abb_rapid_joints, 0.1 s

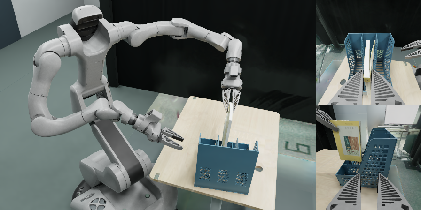R joints -60 -31 -48 -131 44 -47 -27, 338 143 191, 66 59 -47, 67 -74 0, 49. L joints 78 88 -4 -80 -53 15 -63, 397 417 291, 49 -58 -65, -77 -64 -2, 21. Base. Camera 1086 -619 1136, -63 53 -56, 64 77 0
T_ROB_R: MoveAbsJ [-59.6,-30.7,-47.9,-130.8,43.7,-47.0,-27.0], vmax, fine, tool0;
T_ROB_R: g_MoveTo 49.1;
T_ROB_L: MoveAbsJ [78.0,88.3,-4.1,-80.5,-52.8,14.9,-63.3], vmax, fine, tool0;
T_ROB_L: g_MoveTo 20.8;
Set_base [0.0,0.0,0.0];

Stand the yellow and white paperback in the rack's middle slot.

T_ROB_R: g_MoveTo 50.1;
T_ROB_L: MoveAbsJ [63.7,84.8,6.9,-85.0,-50.1,20.2,-59.9], vmax, fine, tool0;
T_ROB_L: g_MoveTo 0.0;
Set_base [0.0,0.1,0.0];
